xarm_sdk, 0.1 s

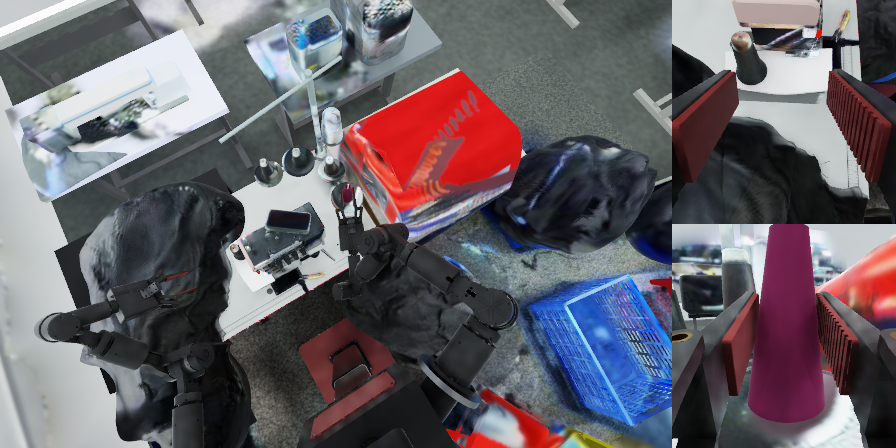R 580 -336 264, 89 -42 17, -43 -91 1, 35. L 555 286 357, 3 -65 -76, -100 -5 0, 56. Camera 231 -78 1467, 21 -13 -97, -51 -86 0
right.set_servo_cartesian([580.1, -336.3, 264.5, 2.0, -80.3, 152.8])
right.set_gripper_position(348)
left.set_servo_cartesian([554.8, 285.6, 357.4, 179.8, -40.5, -87.1])
left.set_gripper_position(553)

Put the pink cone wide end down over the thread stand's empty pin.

right.set_servo_cartesian([579.1, -335.8, 259.6, 0.4, -80.5, 154.5])
right.set_gripper_position(292)
left.set_servo_cartesian([554.8, 285.5, 357.3, 179.8, -40.5, -87.1])
left.set_gripper_position(564)
